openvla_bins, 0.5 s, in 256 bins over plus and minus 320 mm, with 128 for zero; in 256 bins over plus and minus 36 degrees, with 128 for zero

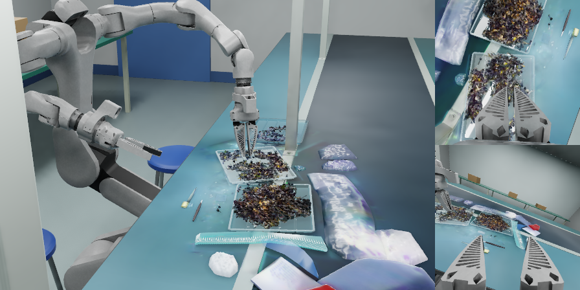R -191 29 1634, 91 40 -8, -11 5 -99, 119. L 106 27 1973, 5 99 12, -98 7 -19, 15. Camera 805, 0 -93 -36

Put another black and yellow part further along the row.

128 128 128 128 128 128 253 135 130 151 131 136 132 35
